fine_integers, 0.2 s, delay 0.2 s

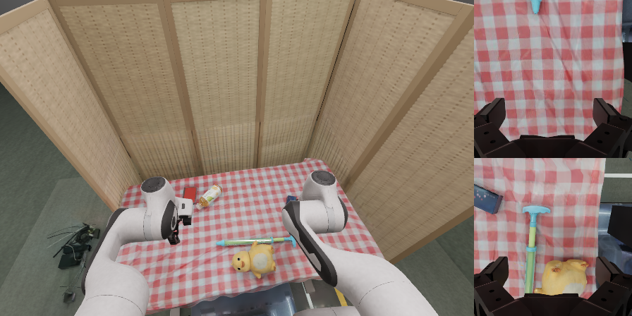R 344 -251 302, 3 -1 -100, -99 -10 -3, 85. L 351 253 303, 3 -1 -100, -100 -4 -3, 85. Camera -47 25 1131, 69 -3 -72, -5 -100 -1
34384,-25054,30198,-23227,20982,-442,8498,35059,25306,30290,-22532,21682,-394,8494

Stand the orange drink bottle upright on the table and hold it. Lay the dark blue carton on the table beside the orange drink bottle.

39015,-26302,26386,-25672,18178,-181,8498,41324,24072,26245,-24498,20038,-1122,8494
